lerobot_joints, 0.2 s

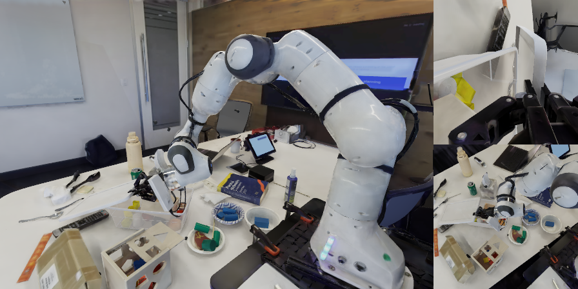R joints 8 50 10 -105 145 140 -82, 672 285 172, 66 63 -41, 32 26 91, 10. Camera -98 560 650, 68 -65 -33, -68 -73 3
{"j1.pos": 7.5, "j2.pos": 50.4, "j3.pos": 10.0, "j4.pos": -105.0, "j5.pos": 145.1, "j6.pos": 140.0, "j7.pos": -81.7, "grip.pos": 11}

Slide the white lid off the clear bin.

{"j1.pos": 9.4, "j2.pos": 54.2, "j3.pos": 9.3, "j4.pos": -100.0, "j5.pos": 150.9, "j6.pos": 140.7, "j7.pos": -85.4, "grip.pos": 0}
